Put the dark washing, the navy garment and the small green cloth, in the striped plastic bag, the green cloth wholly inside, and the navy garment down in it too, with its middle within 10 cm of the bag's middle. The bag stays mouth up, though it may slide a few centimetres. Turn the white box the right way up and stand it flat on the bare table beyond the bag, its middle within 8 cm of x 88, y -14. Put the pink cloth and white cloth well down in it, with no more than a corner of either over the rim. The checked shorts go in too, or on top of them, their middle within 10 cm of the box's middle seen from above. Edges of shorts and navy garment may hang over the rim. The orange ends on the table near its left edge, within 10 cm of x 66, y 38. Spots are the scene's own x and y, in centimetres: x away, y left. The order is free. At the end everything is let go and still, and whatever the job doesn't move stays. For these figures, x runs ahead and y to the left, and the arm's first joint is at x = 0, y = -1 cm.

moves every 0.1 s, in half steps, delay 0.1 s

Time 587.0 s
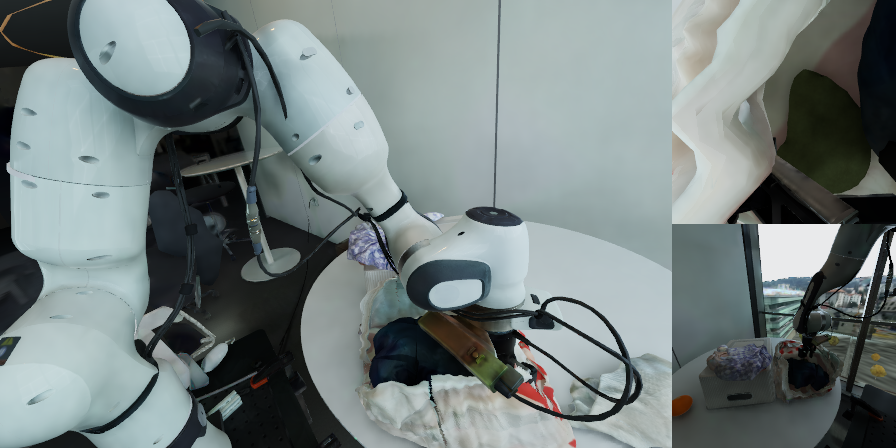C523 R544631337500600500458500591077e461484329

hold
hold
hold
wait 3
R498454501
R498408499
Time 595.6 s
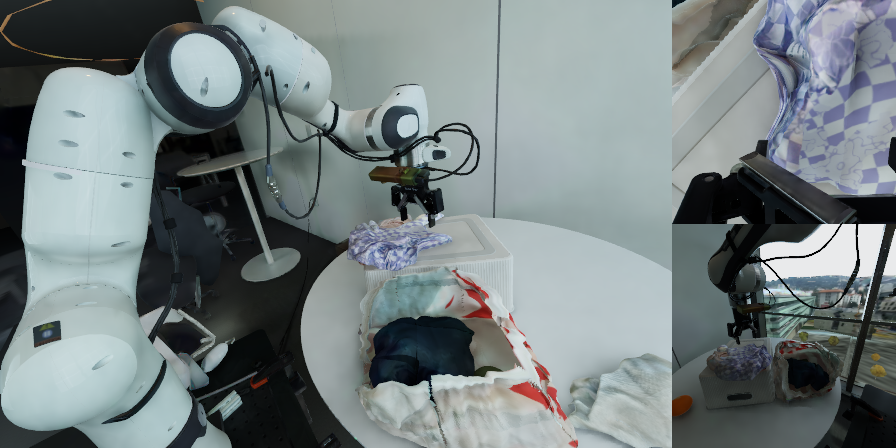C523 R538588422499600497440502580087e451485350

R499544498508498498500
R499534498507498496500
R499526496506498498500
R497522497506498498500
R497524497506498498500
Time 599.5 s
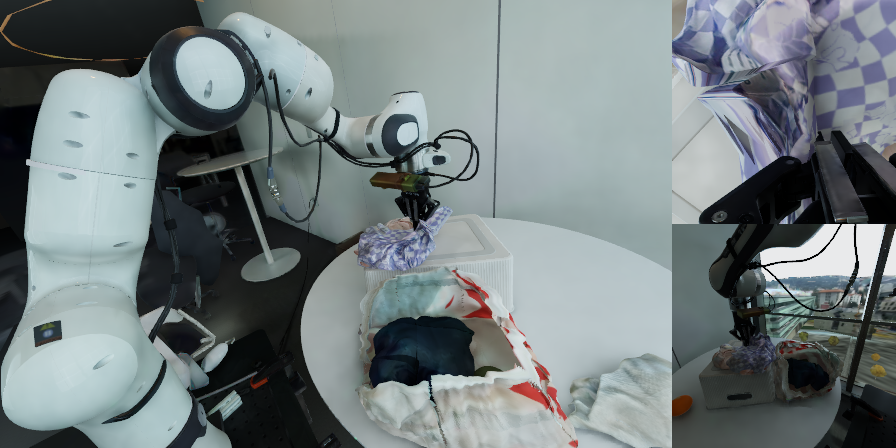C523 R539587423501600499440502580010e451485350

R499350482
R501346481
R503346481
R504348483
R506350484
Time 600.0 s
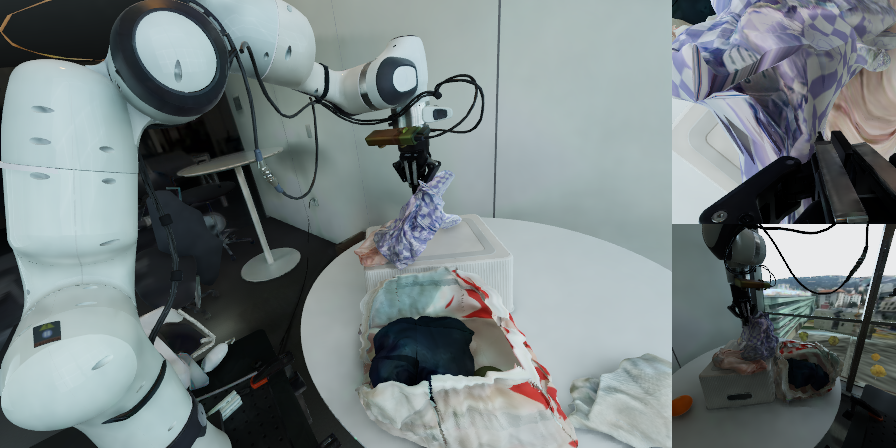C523 R540561420501600498440502580010e447480346

R507350486
R506394492
R503440497504496501490
R502480501505496503490
R501500502503496503490
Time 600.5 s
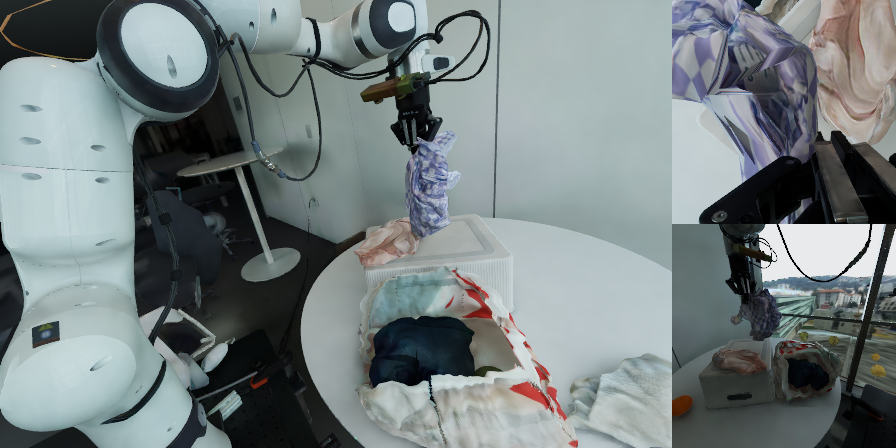C523 R541539418502600498440502580010e446479344

R501502502503496503490
R501500502505496503490
hold
R501496504
R499496504
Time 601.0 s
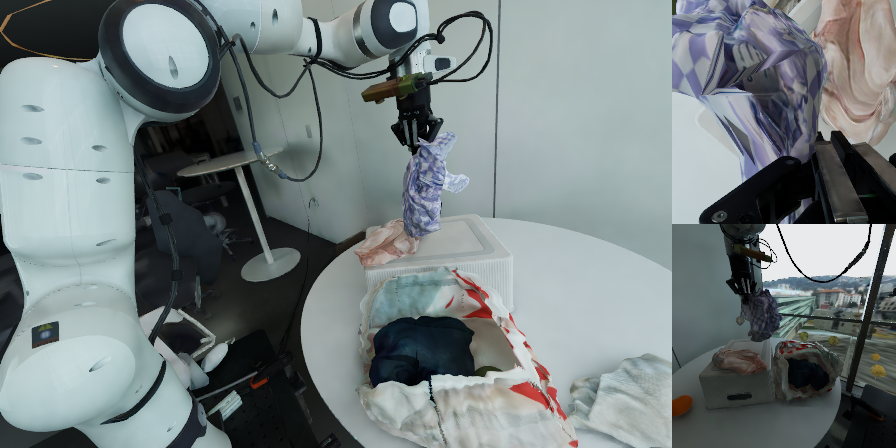C523 R541539418501600499439501579010e447479344

R499498504
R497500505
hold
hold
hold
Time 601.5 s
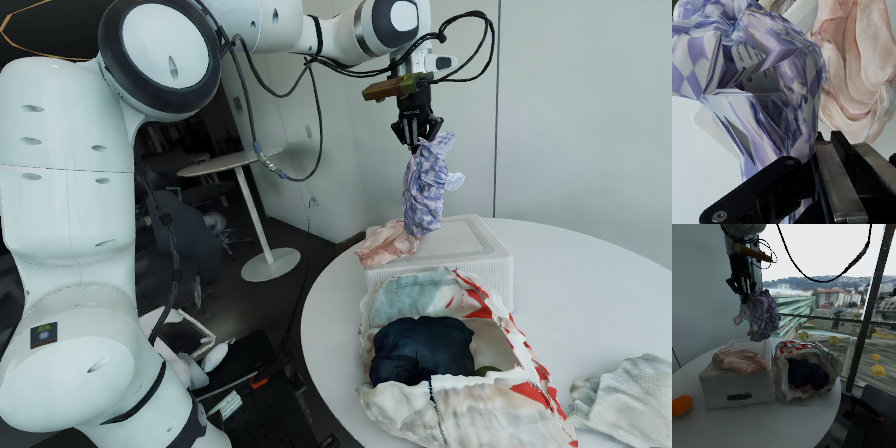C523 R541539418500600500439500579010e447479344

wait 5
R528500487502518499490
R553500472503534497490
R551500474503530497490
R567500470505536497490
R575500470505544497490
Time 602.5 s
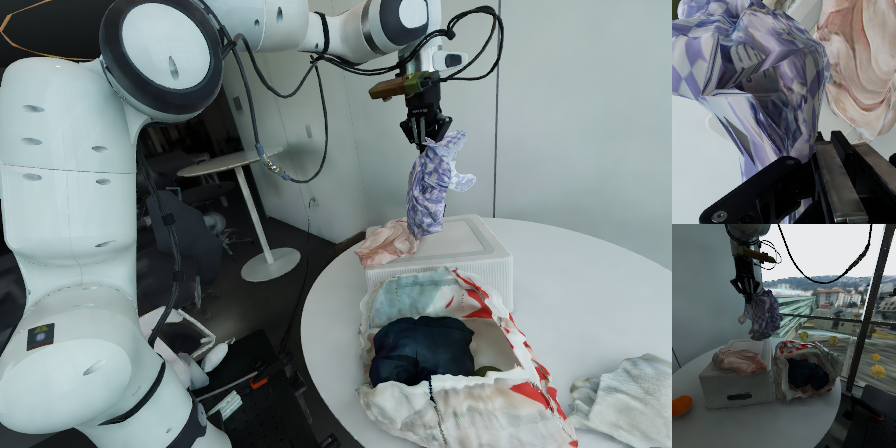C523 R546539414500600501448499585010e449480343

R559500481505536497490
R569500478505538497490
R574500475505544497490
R560498484503536497490
R569500478505540497490
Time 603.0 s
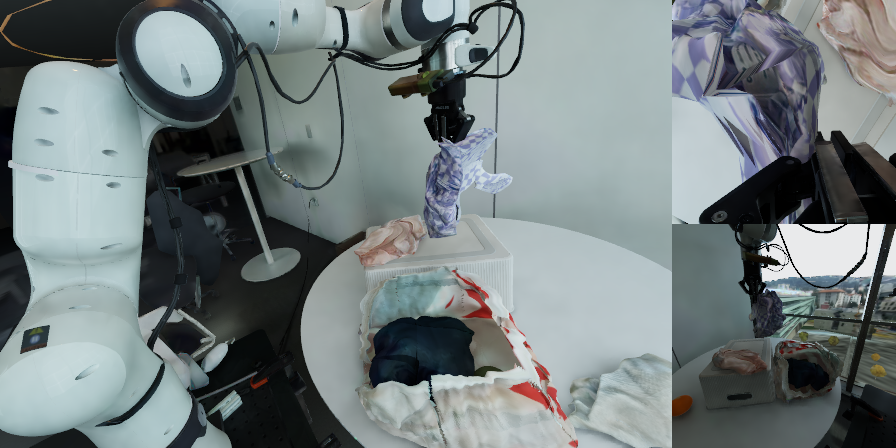C523 R557539408502600504469496595010e453483343

R576500474505544497490
R559498481503534497490
R568498476503538497490
R573498473503544497490
R557498481503536497490
